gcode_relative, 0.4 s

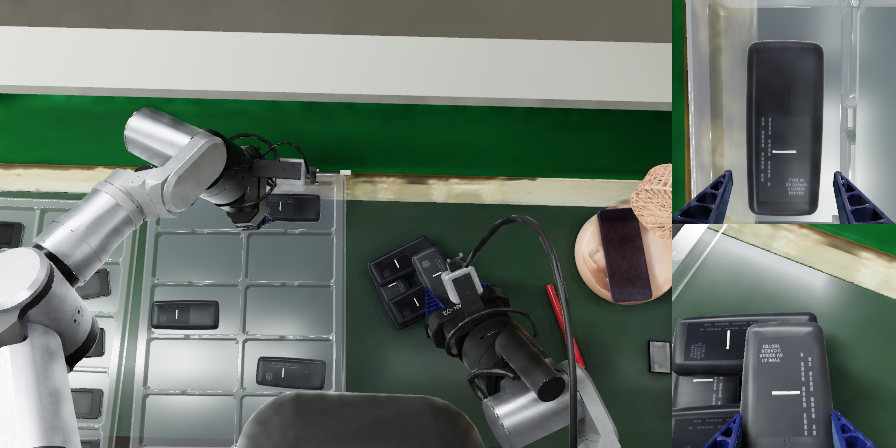R 310 -168 83, 64 33 -70, 46 -89 0, 47. L 444 103 42, 0 -38 -92, -100 -1 0, 57. Camera 154 -9 1125, 23 1 -97, 2 -100 0

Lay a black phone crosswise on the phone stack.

T1 G91 G1 X20.0 Y6.7 Z-11.0 A0.0 B0.1 C0.9 S36.3
